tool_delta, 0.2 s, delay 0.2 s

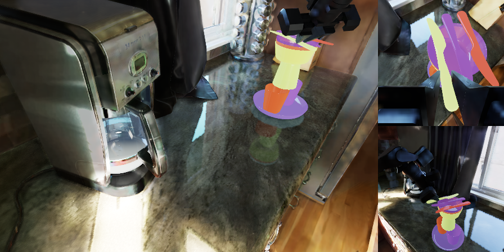R 309 173 624, -5 80 59, 99 -5 15, 16. Camera 427, 1 60 80, 100 -2 0

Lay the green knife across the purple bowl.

R500500498500500500513
